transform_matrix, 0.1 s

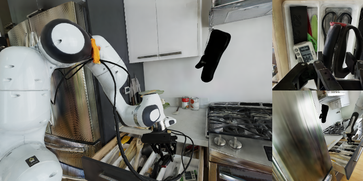R 462 -242 -15, 3 -20 -98, 2 98 -20, 42. Camera -137 -413 454, 87 46 -17, 45 -89 -9
matrix: -0.999 0.019 0.029 0.462 0.013 0.980 -0.197 -0.242 -0.033 -0.197 -0.980 -0.015; gripper: 0.042

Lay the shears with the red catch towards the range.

matrix: -0.999 0.035 0.022 0.460 0.031 0.984 -0.178 -0.243 -0.028 -0.177 -0.984 0.009; gripper: 0.002
